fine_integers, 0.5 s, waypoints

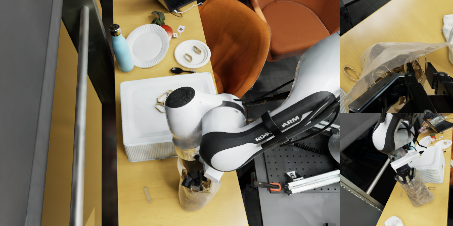R 566 182 203, -23 35 -91, 49 85 20, 24. Camera 656 355 1009, 2 -45 -89, -100 -4 0
56587,18219,20339,-6649,-27160,-4101,2366

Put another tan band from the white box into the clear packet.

56304,18445,19735,-6769,-27145,-4004,0
